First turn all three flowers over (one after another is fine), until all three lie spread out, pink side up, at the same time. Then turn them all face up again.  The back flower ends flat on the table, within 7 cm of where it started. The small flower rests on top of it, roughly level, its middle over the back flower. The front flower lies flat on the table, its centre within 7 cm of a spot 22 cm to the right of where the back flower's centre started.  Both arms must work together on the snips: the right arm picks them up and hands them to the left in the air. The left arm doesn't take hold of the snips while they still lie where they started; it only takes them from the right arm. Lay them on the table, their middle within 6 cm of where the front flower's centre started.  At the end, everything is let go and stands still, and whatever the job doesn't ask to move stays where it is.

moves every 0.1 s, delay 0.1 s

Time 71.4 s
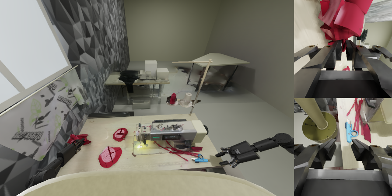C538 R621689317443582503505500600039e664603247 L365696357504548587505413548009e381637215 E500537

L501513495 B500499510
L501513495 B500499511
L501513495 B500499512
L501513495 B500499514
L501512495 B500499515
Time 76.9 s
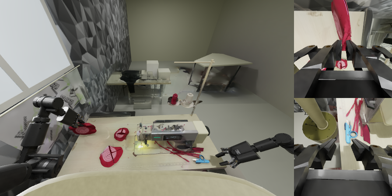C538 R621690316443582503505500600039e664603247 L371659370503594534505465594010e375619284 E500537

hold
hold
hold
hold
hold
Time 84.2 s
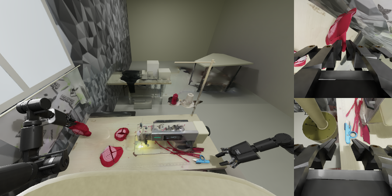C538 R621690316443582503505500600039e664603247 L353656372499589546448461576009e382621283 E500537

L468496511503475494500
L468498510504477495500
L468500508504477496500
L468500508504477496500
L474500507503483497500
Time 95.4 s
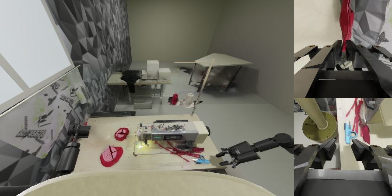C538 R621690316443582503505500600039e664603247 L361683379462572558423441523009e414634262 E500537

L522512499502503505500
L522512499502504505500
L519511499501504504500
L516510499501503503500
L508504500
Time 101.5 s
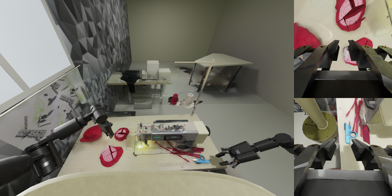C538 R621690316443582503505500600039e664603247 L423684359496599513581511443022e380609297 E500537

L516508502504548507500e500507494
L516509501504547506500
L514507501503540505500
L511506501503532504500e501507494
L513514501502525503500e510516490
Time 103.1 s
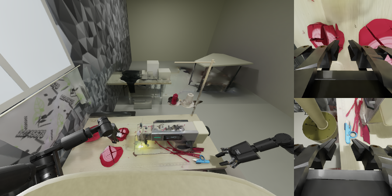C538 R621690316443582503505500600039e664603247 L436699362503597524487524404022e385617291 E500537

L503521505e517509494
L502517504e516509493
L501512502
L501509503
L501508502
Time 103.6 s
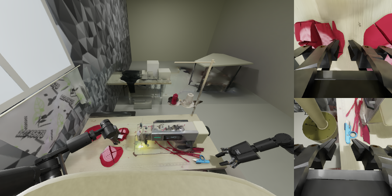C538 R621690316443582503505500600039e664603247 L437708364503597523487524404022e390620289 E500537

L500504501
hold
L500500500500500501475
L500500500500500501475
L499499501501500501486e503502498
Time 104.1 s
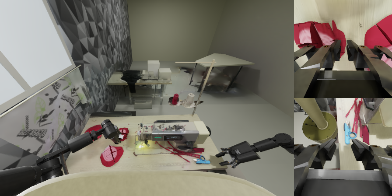C538 R622690316443582503505500600039e664603246 L439709364503597524487524404011e391620289 E500537

L499498500500500500492
L499500499499500500492
L499499500500500500492
hold
hold
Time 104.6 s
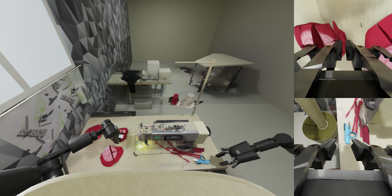C538 R621690316443582503505500600039e664603247 L438709364503597524487524404008e391621289 E500537

hold
hold
L500492500500500500508
L498484501
L497469502
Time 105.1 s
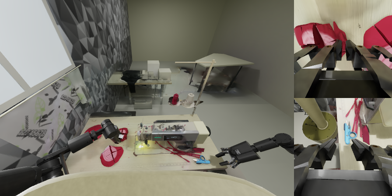C538 R621690316443582503505500600039e664603247 L438707364503597524487524404008e391620289 E500537

L495456502
L491450502499494499500
L487451501498488499500
L480456497495477498500
L475458495493466497500
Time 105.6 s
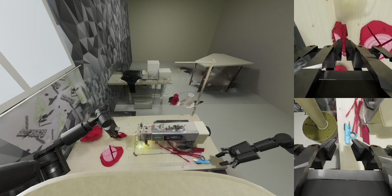C538 R621690316443582503505500600039e664603247 L432684364501598521502521402009e388615294 E500537

L472461494492461496500
L470463493491458496500
L469466493491457495500
L471468494492458495500
L470477497495460495500e504492505
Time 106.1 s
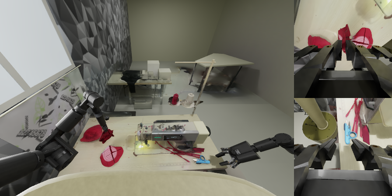C538 R621690316443582503505500600039e664603246 L416664361498600504572505431009e391608299 E500537

L471484501497462495500
L467492504499459494500
L463495507501457493500
L461498507500457493500
L462498507500457494500
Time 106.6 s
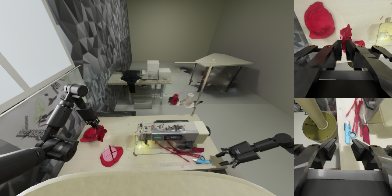C538 R621690316443582503505500600039e664603247 L400658362508600502600491502009e390607300 E500537

L466498509501460494500
L469499511502463494500
L471502521506464494500
L471504530509462493500
L474507538511464493500
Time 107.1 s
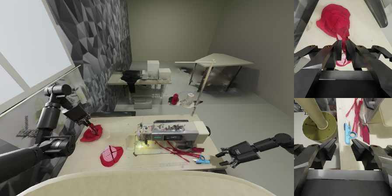C538 R621690316443582503505500600039e664603247 L382659370514597517569478569009e388609297 E500537

L478508544513467494500
L479508544513468494500
L480509544513469493500
L486506532510477495500
L491504520506486498500
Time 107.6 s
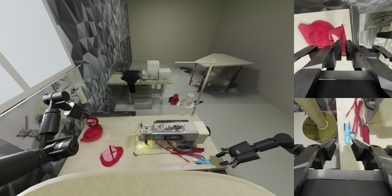C538 R621690316443582503505500600039e664603247 L370663393506589546514454588009e392612295 E500537

L495501510503494499500
L498500502
hold
hold
hold
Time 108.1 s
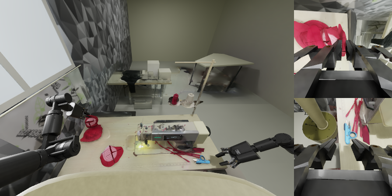C538 R621690316443582503505500600039e664603247 L368664397503587549506450587009e394613294 E500537

hold
hold
hold
hold
hold
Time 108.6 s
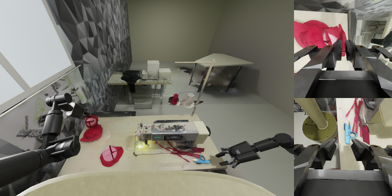C538 R621690316443582503505500600039e664603247 L368664397503587549506450587009e394613294 E500537

hold
hold
hold
hold
hold
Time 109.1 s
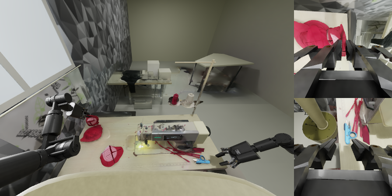C538 R621690316443582503505500600039e664603247 L368664397503587549506450587009e394613294 E500537

hold
hold
hold
hold
hold
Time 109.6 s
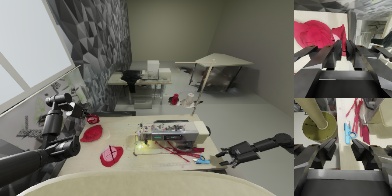C538 R621690316443582503505500600039e664603247 L368664397503587549506450587009e394613294 E500537

hold
hold
hold
hold
hold
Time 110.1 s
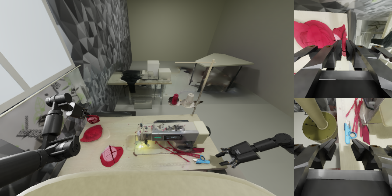C538 R621690316443582503505500600039e664603247 L368664397503587549506450587009e394613294 E500537

hold
hold
hold
hold
hold
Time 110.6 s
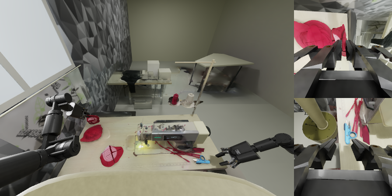C538 R621690316443582503505500600039e664603247 L368664397503587549506450587009e394613294 E500537

hold
hold
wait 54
L501506499
L502513498501499500500
L503521496502499500500
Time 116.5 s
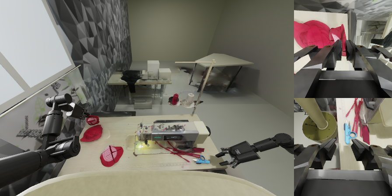C538 R621690316443582503505500600039e664603247 L368665396503587550506450586009e394614293 E500537

L504525494503500500500
L502524488504500500500
L501520483505500500500
L500515478505500500500
L500512474506500499500
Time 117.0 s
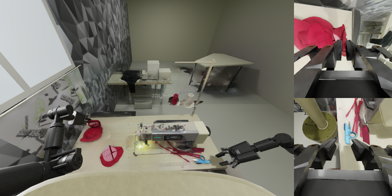C538 R621690316443582503505500600039e664603247 L369676391502583556506444582009e398624282 E500537

L500511474507500499500
L500511474506500499500e502522460
L499513475506500500500e499519459
L499515475507500500500
L499516477507500499500
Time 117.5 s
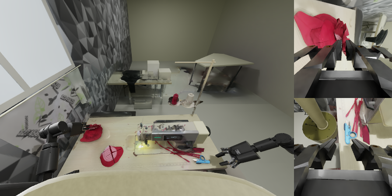C538 R621690316443582503505500600039e664603247 L369682378504575566505433574009e402635263 E500537

L500516477507500499500
L500513481505499499500
L500512484504499499500e495506469
L499506492e492504480
L499503496
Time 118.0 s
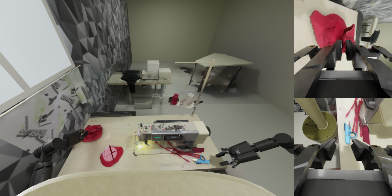C538 R621690316443582503505500600039e664603247 L369688369505567574504426567009e403640246 E500537

hold
hold
hold
hold
hold
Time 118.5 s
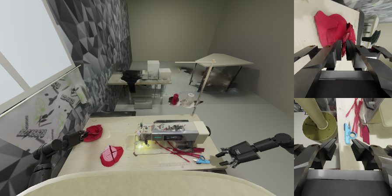C538 R621690316443582503505500600039e664603247 L369689368505567574504426567009e402640244 E500537

hold
L496503497502502500500
L493506495503505500500
L491510493503505500500
L490511493505505499500
L491513492505505499500
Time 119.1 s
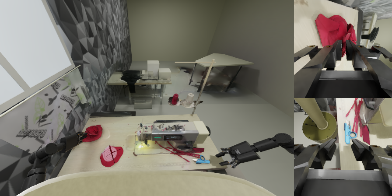C538 R621690316443582503505500600039e664603247 L367692367510563577508422563009e395640240 E500537

L492514492505504499500
L495513493505503499500
L496510494504502499500
L498505497
hold
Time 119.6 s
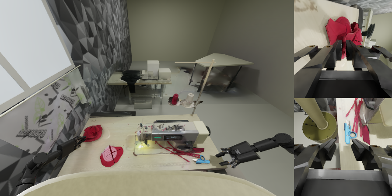C538 R621690316443582503505500600039e664603247 L364698363515557581511418556009e386639232 E500537

hold
hold
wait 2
L499500500500500500514
L500500500500500500508
L500500500500500500505
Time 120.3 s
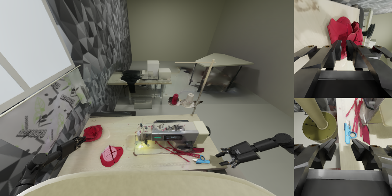C538 R621690316443582503505500600039e664603247 L364698363515556581510417555014e385639232 E500537

hold
hold
hold
L499496494
L498492489
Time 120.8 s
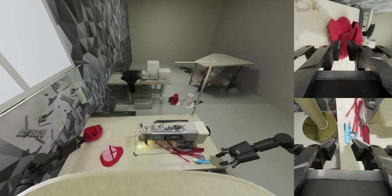C538 R622690316443582503505500600039e664603247 L363698363515556581511417555017e385639231 E500537

L498484486
L497476485
L499471488499503501500
L502468491499505501500
L506481492498510503500
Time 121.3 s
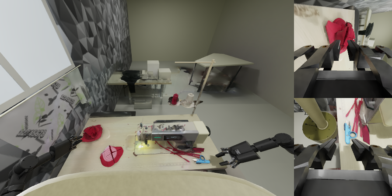C538 R621690316443582503505500600039e664603247 L363686356517557581512418555017e382638226 E500537

L510494492496514504500
L517500488493523506504
L522502485491532509500
L525502481489539511505
L528502480489542512500
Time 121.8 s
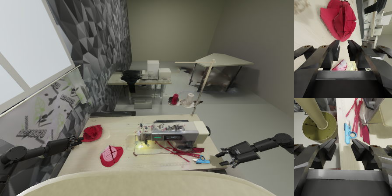C538 R621690316443582503505500600039e664603247 L372684349541569560546428552020e362630232 E500537

L528502479488543513500
L527501479488543513500
L527500480490544513500
L527501481491544514500
L527501482496543515500
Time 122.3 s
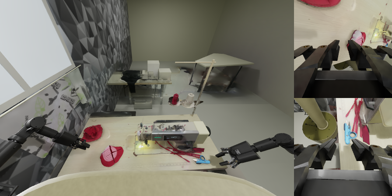C538 R622690316443582503505500600039e664603246 L387686337548588503587452505021e346614262 E500537

L529501482499544515500
L529502481504544514505
L529502483509544513505
L528503482511543513500
L527503482512543512500
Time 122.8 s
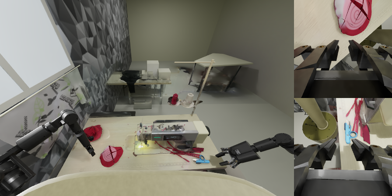C538 R622690316443582503505500600039e664603246 L401688326513598483571479432024e356611281 E500537

L528504481513544512500
L528504481513544512500
L527503483512540511500
L525503484511536510500e526524491
L521509487508527508500e531536474
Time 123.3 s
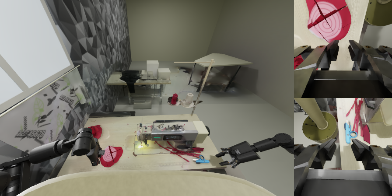C538 R621690316443582503505500600039e664603247 L415690317486599507500508400025e365617282 E500537

L519516487505518506500
L514517490503508502500
L509515493e515517478
L504507497e511511485
L501502498
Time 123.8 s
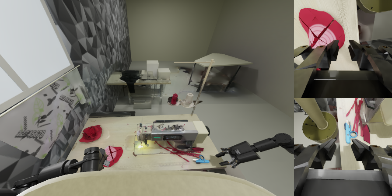C538 R621690316443582503505500600039e664603247 L423697312482597518477514404025e376630270 E500537

hold
hold
L498506502499501501500
L497513505499502501500
L496518506e504508485
L495521506500502500500e506511479
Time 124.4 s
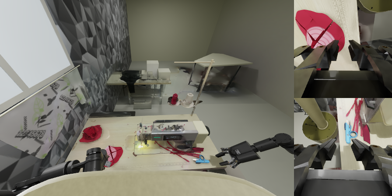C538 R622690316443582503505500600039e664603247 L423701314482597518475513404025e377631268 E500537

L497518502
L498512502
L498509501e510508486
L498508501e513510482
L500505499
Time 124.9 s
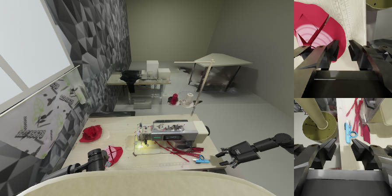C538 R621690316443582503505500600039e664603247 L421708316483597518473513405025e379635261 E500537

hold
L500501499500500500475
L500501500500500500475
L500500499499500500485
L500500498499501500492
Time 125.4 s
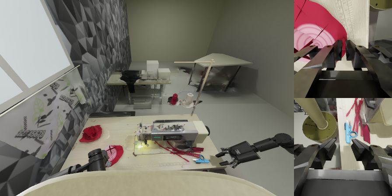C538 R621690316443582503505500600039e664603247 L421708316483597519474514404008e381636259 E500537

L500501499500501500492
L500501499500500500492
hold
hold
hold
